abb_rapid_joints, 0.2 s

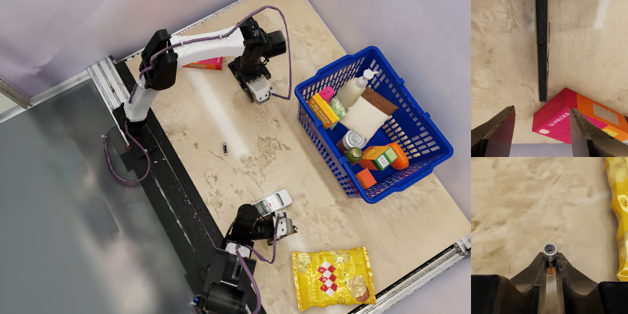R joints 43 93 12 49 66 23, 282 -245 40, 87 -43 -23, -41 -90 12, 9. L joints -11 121 108 -78 -1 79, 402 263 106, -1 1 -100, -100 0 1, 44. Camera 104 -206 1184, 12 21 -97, 86 -51 -1
T_ROB_R: MoveAbsJ [43.2,93.2,11.8,49.3,65.5,23.0], vmax, fine, tool0;
T_ROB_R: g_MoveTo 9.4;
T_ROB_L: MoveAbsJ [-11.3,120.7,108.4,-77.6,-0.6,78.7], vmax, fine, tool0;
T_ROB_L: g_MoveTo 44.3;

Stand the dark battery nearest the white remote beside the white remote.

T_ROB_R: MoveAbsJ [42.8,98.5,11.5,60.1,70.7,25.6], vmax, fine, tool0;
T_ROB_R: g_MoveTo 0.0;
T_ROB_L: g_MoveTo 45.1;
